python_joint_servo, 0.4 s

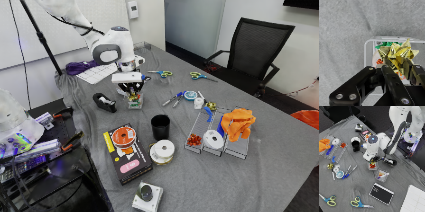R joints -7 21 1 -134 1 156 -63, 514 -61 86, 2 0 -100, -81 59 -1, 24. Camera 258 -721 617, 40 63 -67, 82 -57 -5
arm.servo_j([-0.129, 0.358, 0.010, -2.345, 0.019, 2.725, -1.102])
arm.gripper.move(0.024)

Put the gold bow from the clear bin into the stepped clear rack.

arm.servo_j([-0.157, 0.247, -0.064, -2.237, 0.036, 2.519, -0.794])
arm.gripper.move(0.000)
